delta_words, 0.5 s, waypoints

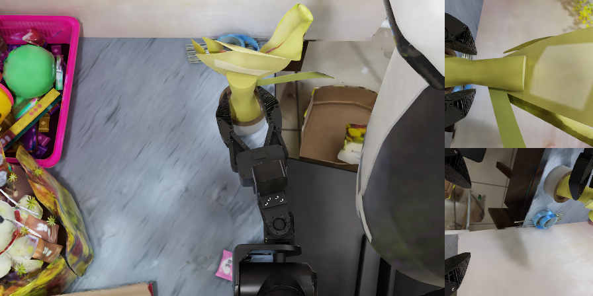R 295 864 493, -59 62 52, 8 -59 80, 92. L 35 872 440, -21 -2 98, 97 -7 21, 52. Camera 967, 0 93 36, 100 0 0

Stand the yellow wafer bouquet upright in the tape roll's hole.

R right 0 tipaway 0 L left 1 down 5 tipaway 0 close 6
